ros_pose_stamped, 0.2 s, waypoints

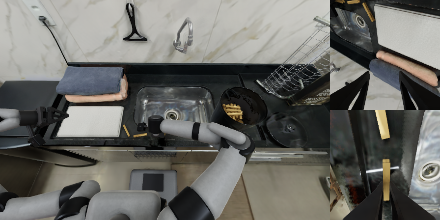R 377 -74 25, -2 0 -100, 100 -1 -2, 10. L 377 341 236, 43 -46 -78, 0 86 -51, 49. Base. Camera 132 -109 749, 48 0 -87, 1 -100 0
right_pose: {position: {x: 0.3766, y: -0.0742, z: 0.0254}, orientation: {x: -0.712, y: -0.702, z: 0.007, w: 0.005}}
right_gripper: {position: 0.0103}
left_pose: {position: {x: 0.3770, y: 0.3409, z: 0.2356}, orientation: {x: -0.059, y: 0.941, z: -0.256, w: 0.210}}
left_gripper: {position: 0.0488}
base: {forward: 0.0000, left: 0.0000, turn_left: 0.000}

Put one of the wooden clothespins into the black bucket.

right_pose: {position: {x: 0.3870, y: -0.1241, z: 0.0954}, orientation: {x: -0.715, y: -0.700, z: 0.007, w: 0.006}}
right_gripper: {position: 0.0000}
left_pose: {position: {x: 0.3770, y: 0.3403, z: 0.2364}, orientation: {x: -0.059, y: 0.941, z: -0.255, w: 0.213}}
left_gripper: {position: 0.0502}
base: {forward: -0.0003, left: -0.0001, turn_left: 0.000}
